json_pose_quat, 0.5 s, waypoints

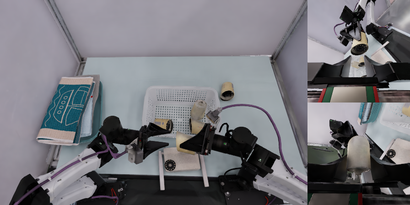R 99 -59 232, 38 92 -11, 24 -22 -95, 63. L 124 10 245, -23 -97 -1, -66 16 -74, 45. Camera -171 24 959, 54 3 -84, -5 -100 -6
{"right": {"position": [0.099, -0.059, 0.232], "rotation": [0.626, -0.745, 0.029, -0.228], "gripper": 0.063}, "left": {"position": [0.124, 0.010, 0.245], "rotation": [0.331, 0.177, -0.687, 0.622], "gripper": 0.045}}

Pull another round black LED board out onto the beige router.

{"right": {"position": [0.098, -0.056, 0.237], "rotation": [0.639, -0.734, 0.022, -0.230], "gripper": 0.022}, "left": {"position": [0.121, 0.009, 0.245], "rotation": [0.341, 0.178, -0.684, 0.619]}}
